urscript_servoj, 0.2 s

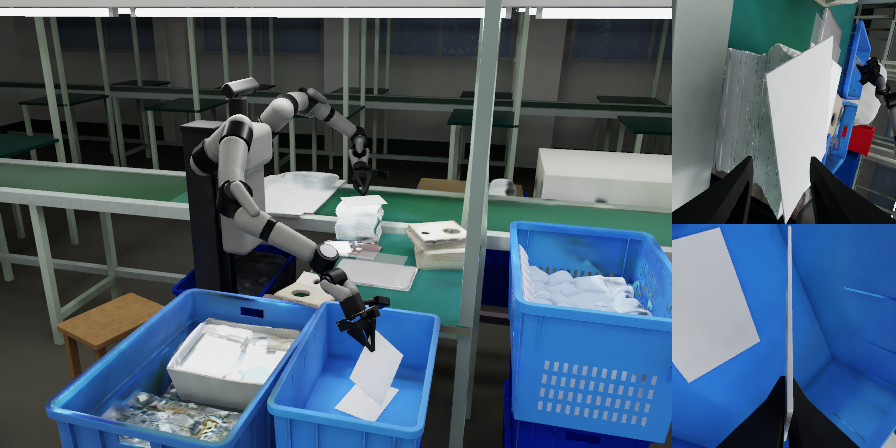R joints -38 49 -46 -72 -10 30 -26, 556 -438 24, 51 -26 -82, 74 -35 58, 2. L joints -46 92 -69 -70 88 50 -77, 267 450 145, 37 -77 -52, 21 -48 85, 36. Camera 898 -1663 812, -31 89 -34, 94 33 0
servoj([-0.6554, 0.8594, -0.8109, -1.2571, -0.1801, 0.5191, -0.4470]) # right
rq_move(251) # right
servoj([-0.8025, 1.5980, -1.2086, -1.2280, 1.5284, 0.8810, -1.3394]) # left
rq_move(152) # left

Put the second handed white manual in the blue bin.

servoj([-0.6340, 0.8060, -0.7741, -1.1825, -0.2205, 0.4680, -0.4386]) # right
rq_move(255) # right
servoj([-0.7720, 1.5917, -1.2127, -1.2076, 1.5589, 0.8581, -1.3778]) # left
rq_move(151) # left
